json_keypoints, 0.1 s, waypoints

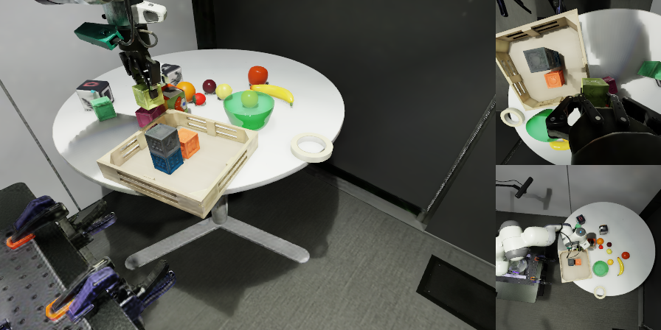R 539 220 144, 0 -2 -100, -2 100 -2, 48. Camera 190 -440 483, 57 50 -65, 65 -76 -1
{"arm": {"points": [539.0, 221.9, 264.1, 539.3, 185.8, 144.7, 537.9, 253.9, 143.6]}}

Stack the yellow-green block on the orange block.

{"arm": {"points": [542.1, 168.8, 257.0, 543.2, 154.4, 137.0, 540.5, 183.2, 137.0]}}
